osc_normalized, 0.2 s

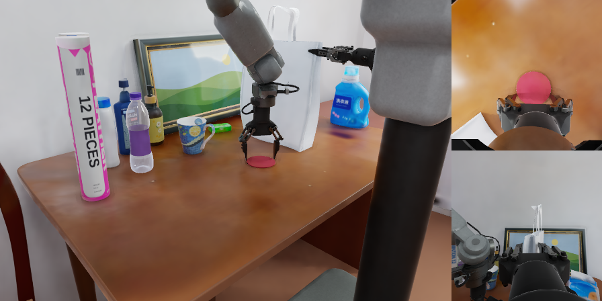R 379 -151 321, 95 30 7, 30 -95 2, 41. L 405 42 7, -1 0 -100, 57 82 -1, 89. Camera -287 788 446, 70 -61 -38, -66 -75 0

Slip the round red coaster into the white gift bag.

[0.000, 0.000, 0.000, 0.000, 0.000, 0.000, 0.10, 0.001, 0.006, 0.002, 0.000, 0.000, 0.000, -0.10]
